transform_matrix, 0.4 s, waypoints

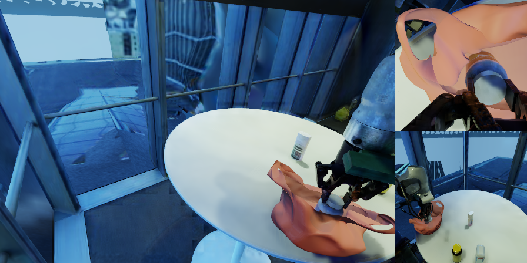R 380 94 96, -1 0 -100, 79 62 -1, 40. Camera 286 571 459, 73 -47 -50, -52 -86 6
matrix: -0.619 0.786 -0.008 0.380 0.786 0.619 0.000 0.094 0.005 -0.006 -1.000 0.096; gripper: 0.040

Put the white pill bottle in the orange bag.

matrix: -0.620 0.785 -0.006 0.379 0.785 0.620 0.000 0.095 0.004 -0.005 -1.000 0.096; gripper: 0.053
